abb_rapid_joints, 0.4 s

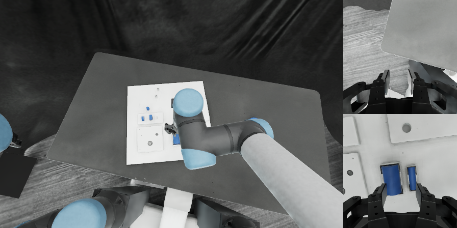R joints -160 -86 130 -134 -90 12, 334 17 86, -1 0 -100, 14 -99 0, 44. L joints -149 -121 125 -95 -90 16, 164 506 268, 0 0 -100, 26 -96 0, 29. Camera 143 26 758, 37 7 -93, 18 -98 0
T_ROB_R: MoveAbsJ [-159.7,-86.4,130.5,-133.5,-90.1,12.4], vmax, fine, tool0;
T_ROB_R: g_MoveTo 44.2;
T_ROB_L: MoveAbsJ [-149.3,-121.0,125.5,-94.5,-89.8,15.7], vmax, fine, tool0;
T_ROB_L: g_MoveTo 28.9;

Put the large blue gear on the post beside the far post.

T_ROB_R: MoveAbsJ [-160.1,-86.9,130.2,-133.2,-89.9,12.8], vmax, fine, tool0;
T_ROB_R: g_MoveTo 44.3;
T_ROB_L: g_MoveTo 29.0;
